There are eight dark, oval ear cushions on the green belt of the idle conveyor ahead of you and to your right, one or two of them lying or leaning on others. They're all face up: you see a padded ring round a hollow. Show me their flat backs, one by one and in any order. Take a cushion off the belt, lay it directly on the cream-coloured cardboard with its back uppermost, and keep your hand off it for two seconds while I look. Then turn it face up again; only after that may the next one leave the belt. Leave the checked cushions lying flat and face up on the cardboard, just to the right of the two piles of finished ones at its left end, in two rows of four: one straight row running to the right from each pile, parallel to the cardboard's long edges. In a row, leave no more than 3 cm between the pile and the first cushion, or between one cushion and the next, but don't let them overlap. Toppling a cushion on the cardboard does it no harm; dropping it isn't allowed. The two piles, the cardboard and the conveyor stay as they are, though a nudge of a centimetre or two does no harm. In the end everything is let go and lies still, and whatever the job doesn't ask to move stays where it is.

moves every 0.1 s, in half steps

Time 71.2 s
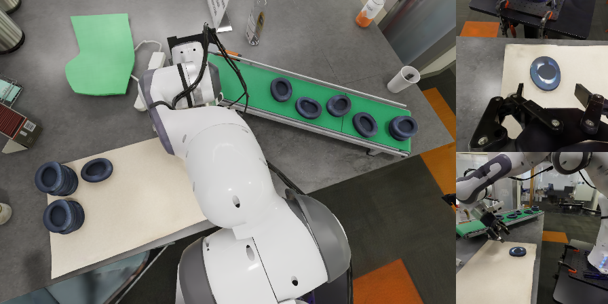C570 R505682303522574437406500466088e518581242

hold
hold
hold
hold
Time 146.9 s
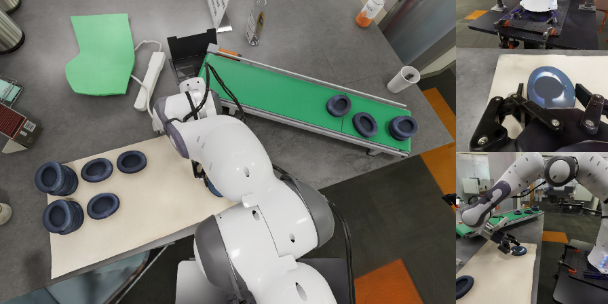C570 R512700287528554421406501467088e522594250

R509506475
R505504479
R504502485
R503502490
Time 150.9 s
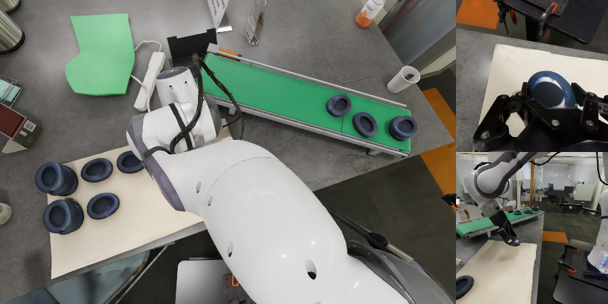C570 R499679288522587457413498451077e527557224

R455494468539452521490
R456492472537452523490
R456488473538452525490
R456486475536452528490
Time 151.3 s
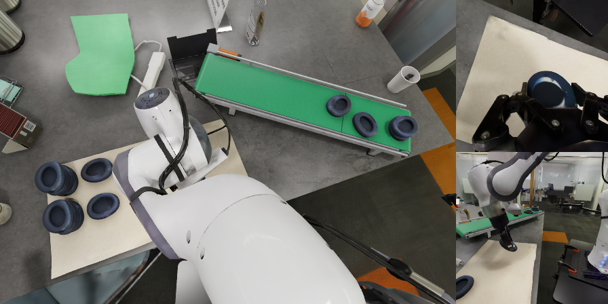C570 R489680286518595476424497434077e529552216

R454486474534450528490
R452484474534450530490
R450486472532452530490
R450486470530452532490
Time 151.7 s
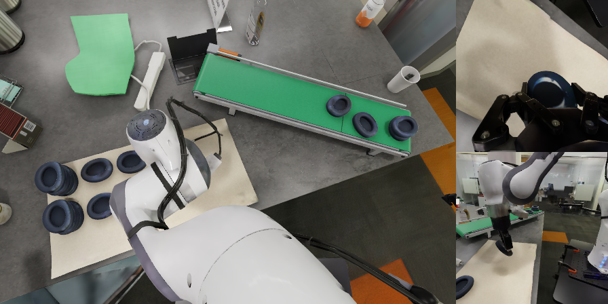C570 R480681286507599492441498420077e531548209

R445484469527452535490
R443484469525454537490
R443482469523454537490
R446482471521454538490
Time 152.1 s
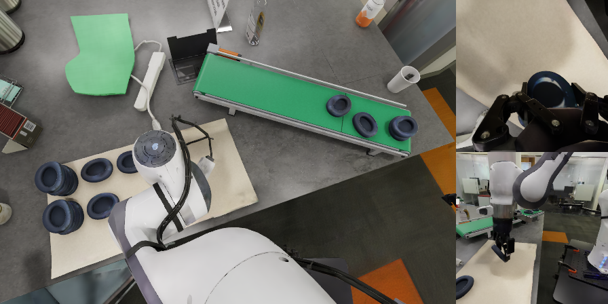C570 R468681284488599501459496409077e532547206

R448482473521454538490
R450484476519456538490
R453484480519456536490
R453486482519456536490
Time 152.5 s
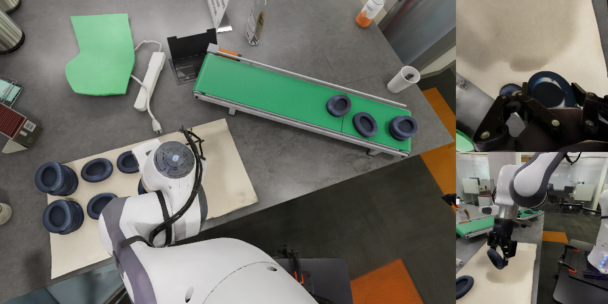C570 R458679281467594501479494402077e532546205

R452488486517456536490
R450494488515456536490
R447496493513456537490
R443496493509456537490
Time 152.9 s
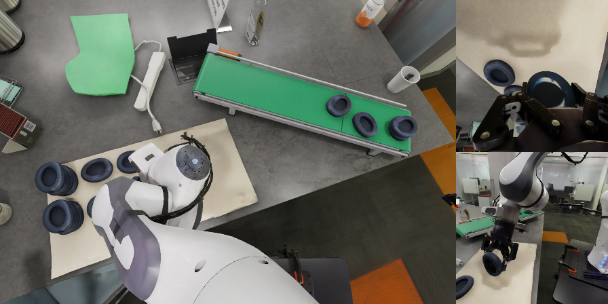C570 R449678278449586497500496400077e531548208

R439496494505456538490
R439498496501458538490
R439502494499458538490
R447524495499464536490
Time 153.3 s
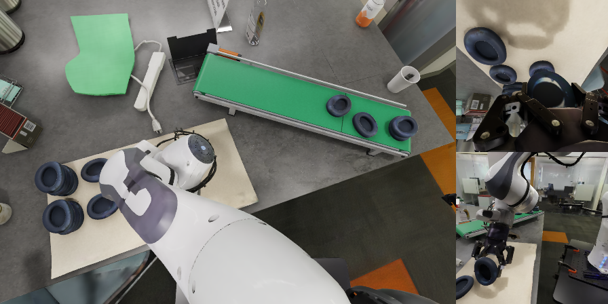C570 R439678277435574483521496402077e531552216

R455546494499470536490
R471542496499480526490
R481548496499488520490
R487544496500492516490
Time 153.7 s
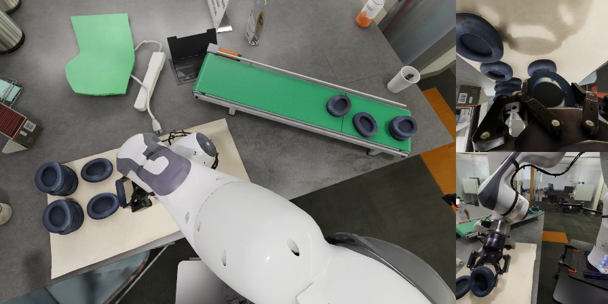C570 R434685277427564475530497405077e530558227

R491538493502494514490
R495530493501494510490
R497524492501496508490
R499520492503496508490
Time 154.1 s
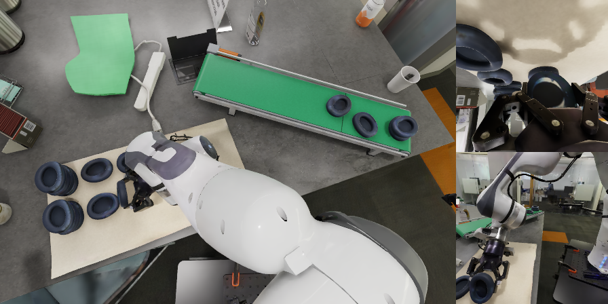C570 R433691277425560474531497405077e530563232

R501516492503496508490
R503516490503496506490
R503516490503496506490
R503516490503496506490
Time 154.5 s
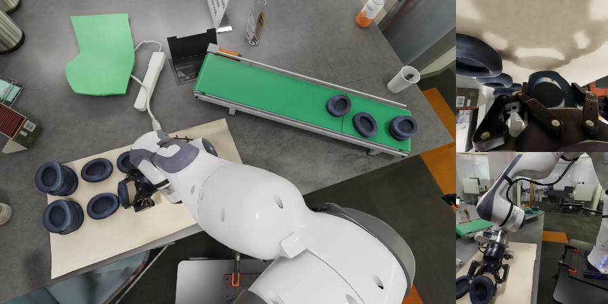C570 R433694277423558473531497405077e530566235

R503512490503496506490
R505506489
R505502489
R505496489
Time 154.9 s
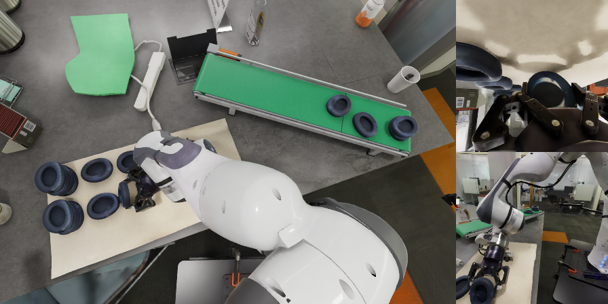C570 R432695277422556472532497405077e530568237

R505496489
R505496489
R507496489
R507498489
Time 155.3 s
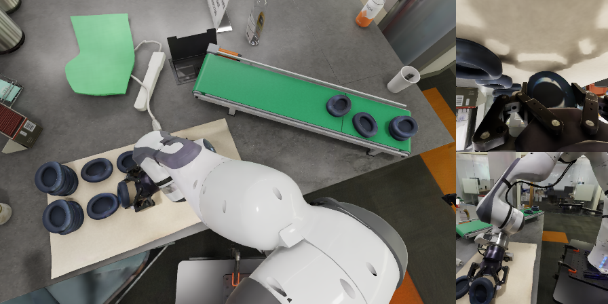C570 R432695277422556472533499405077e530568237

R509500489
R509500491
R509500493
R505500495
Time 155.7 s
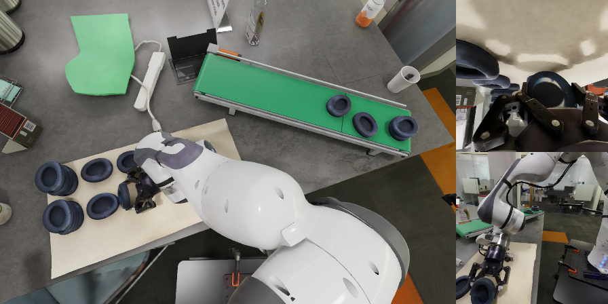C570 R433695276422555472533499406077e531567237

R504498497
R504496499
R504496501
R502498502
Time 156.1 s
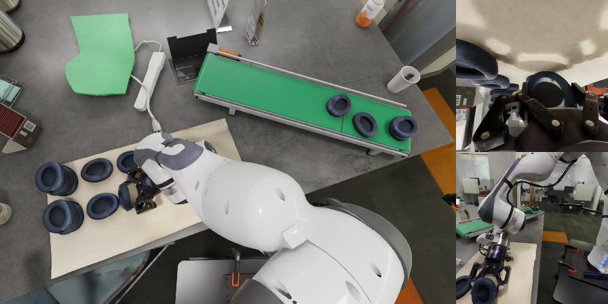C570 R433695276422556472533499406077e531567236

hold
hold
hold
R498502500500502498514
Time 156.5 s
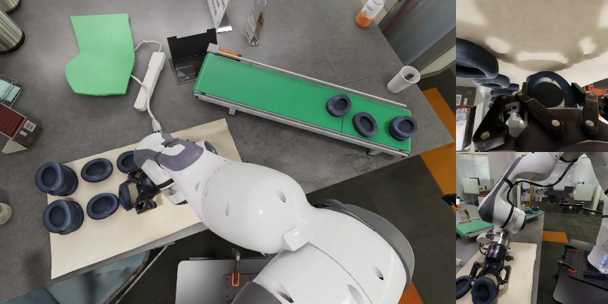C570 R433695276422557473533500406077e531566236

R498500500500502498512
R498500500500500500512
R498500498500500500506
hold
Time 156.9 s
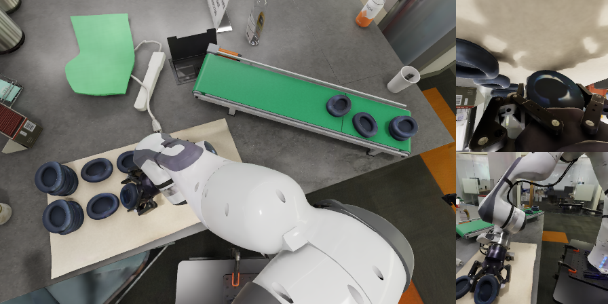C570 R433695276422557473533500405088e531566236

hold
hold
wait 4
R521482507
R540464515
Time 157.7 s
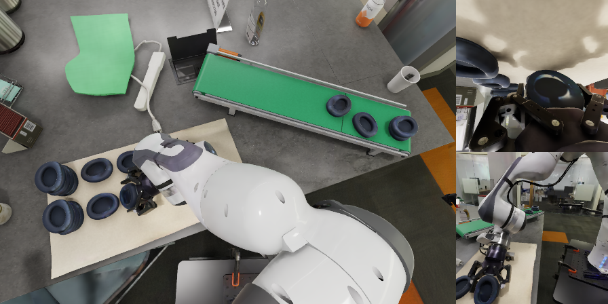C570 R433694276422557473532500405088e531565235

R557434521504500487500
R569408521505500477500
R566394511509498462500
R557390503512496452500
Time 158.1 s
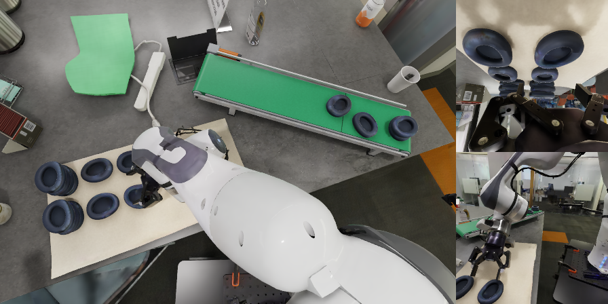C570 R441683281428566477532501405088e533557226

R550398495513498448500
R544406494515498446500
R542426496514500452500
R540442501513502458500
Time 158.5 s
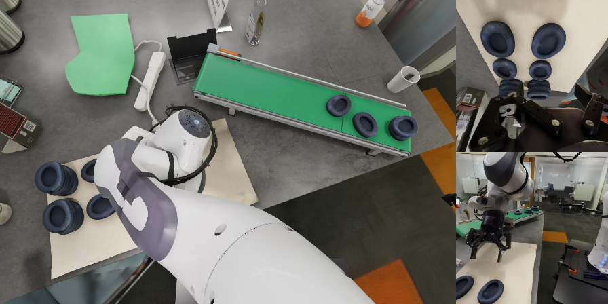C570 R444668281446582482533501406088e534548211

R534470502508502471500
R529494502504502481500
R523508503500502488500
R521516505499500490500
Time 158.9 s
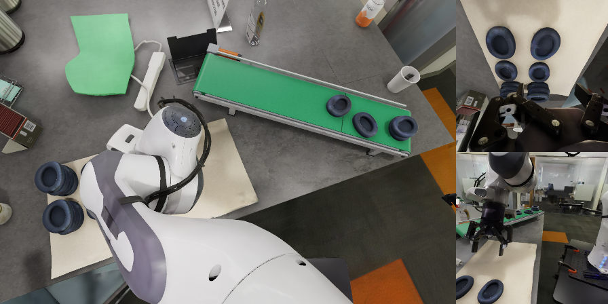C570 R447664281452587485532501405088e534546206

R517514506499500492500
R513512506499500492500
R508510503
R502508502
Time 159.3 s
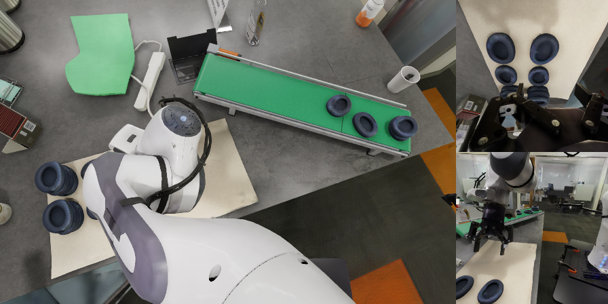C570 R449665281455588485532500405088e535546206

R500506500
R498504500
R498502502
R496500503
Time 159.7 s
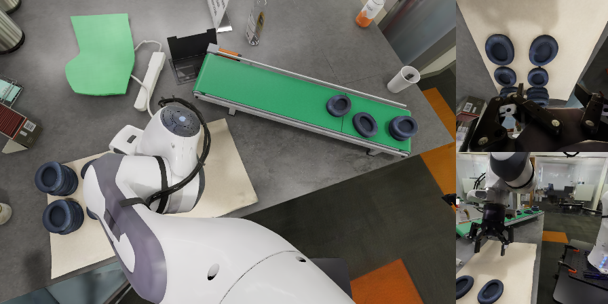C570 R449666281456588485532500405088e534546206

R496498503
R496498503
R496496503
R496498503
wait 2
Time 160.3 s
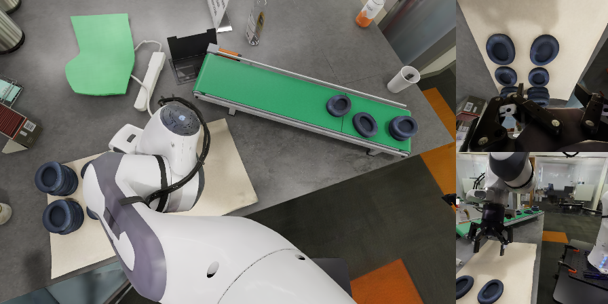C570 R449666281456588485532500405088e534546207

hold
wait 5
R502498502e500500500
R507500507500504500500e502500502
R514502516498510498500e503502504
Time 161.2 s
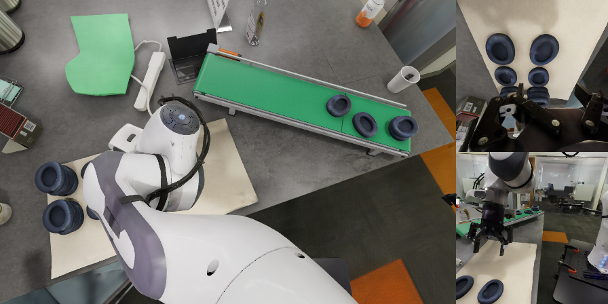C570 R449666282456588484532499405088e534546207

R524504529497516496500e503502508
R534506542497522492500e503504510
R544510555497528490500e504504514
R551512564494534489500e504506518
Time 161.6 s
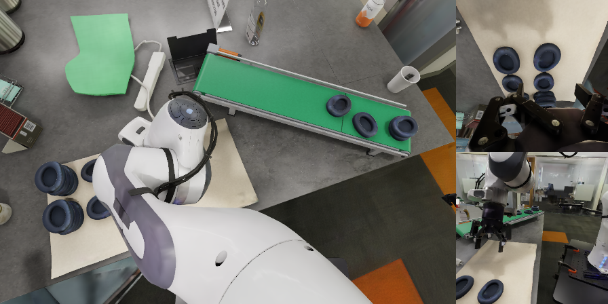C570 R454666287457590487521496402088e535547208

R558514571494540489500e505508520
R565516578494546489500e505508524
R572518585496552486500e505510524
R581518592496556486500e507510525
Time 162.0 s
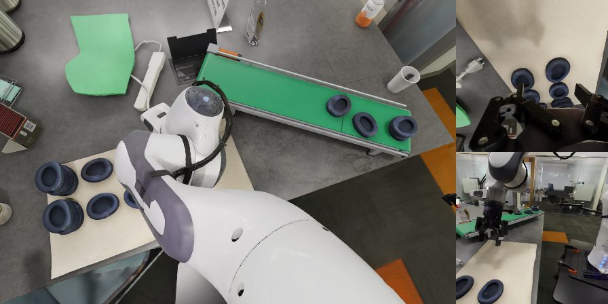C570 R465668298462592492498491400088e536548211

R590518599498560486500e508512527
R598518602498564486500e508512529
R609518605498568486500e508512529
R615518604500572486500e510514531
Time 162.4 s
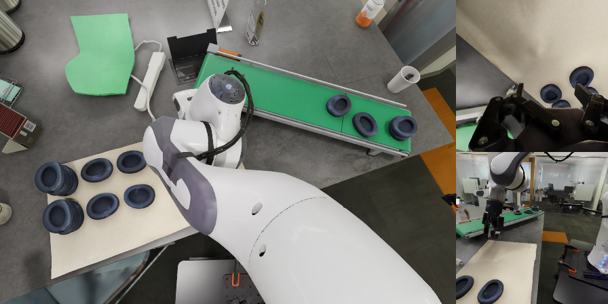C570 R481670312468595501466490407088e537549214

R622518603500574486500e510514531
R628516600502576486500e510514531
R634514599502578488500e510516531
R640512597504580487500e512516533
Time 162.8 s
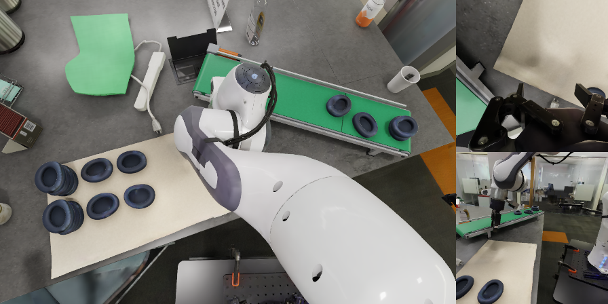C570 R502672326479597510432493427088e539551218

R644510594507580489500e512516533
R649508589509580489500e514518532
R652506583511580491500e514518530
R654504579513580490500e514518530
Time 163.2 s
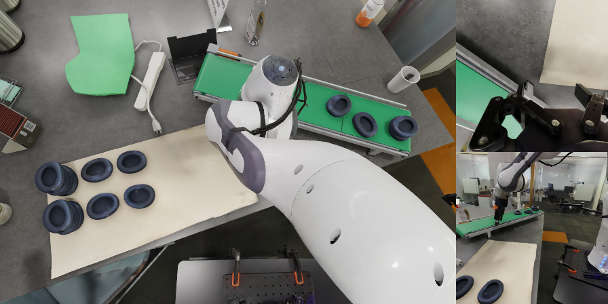C570 R527673337492598519408500461088e541553222

R655502572515578492500e514518528
R654498566515576492500e514518528
R653496561517574492500e514518528
R650492555519572493500e514518526
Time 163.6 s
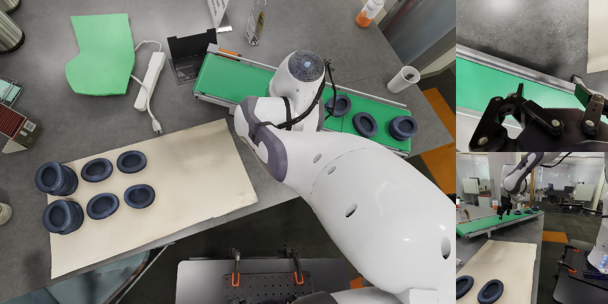C570 R552672346507597524400507500088e544555225

R648490549521570493500e516518526
R643490544523568493500e515516524
R638488538524564495500e515516524
R631486533524560495500e513516522
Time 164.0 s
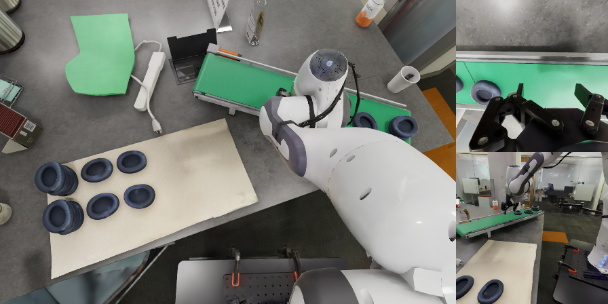C570 R576669350521594528407510535088e546556228

R625486530524556495500e513516521
R616484525526552495500e513516521
R608484522526546495500e513514519
R599486519524542497500e512514517
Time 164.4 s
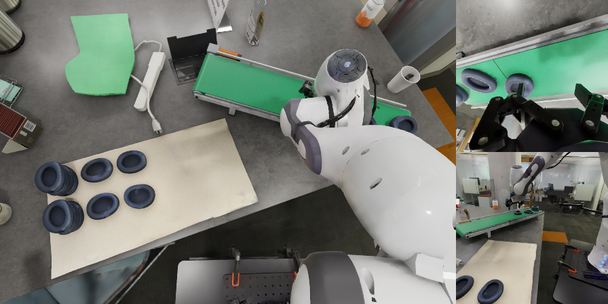C570 R595666352533589530421508560088e548558230

R589486517522538497500e510514517
R581486516522534497500e510512515
R568488513520528497500e510512513
R556492513518524498500e508510513
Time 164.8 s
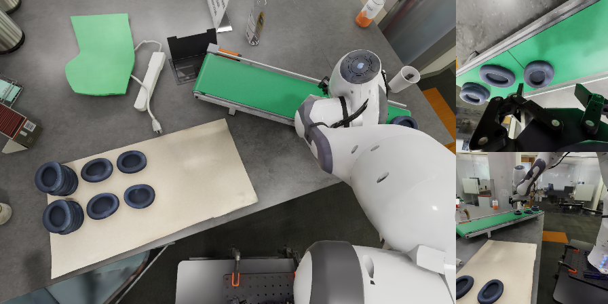C570 R608663352540586531433505574088e549559231

R546494512516518498500e508510511
R534496512514514498500e507508509
R520500512510508501500e505506507
R509504511508504501500e505506507
